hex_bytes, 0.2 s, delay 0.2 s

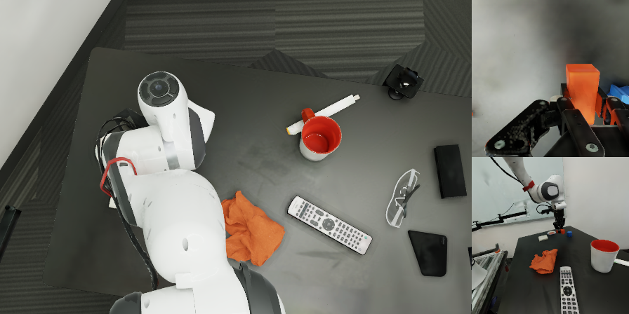R -131 1234 318, -1 100 0, -47 -1 88, 30. Camera 1308, 0 98 22, 100 0 0

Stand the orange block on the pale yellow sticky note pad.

9C88588097F6810578FFF
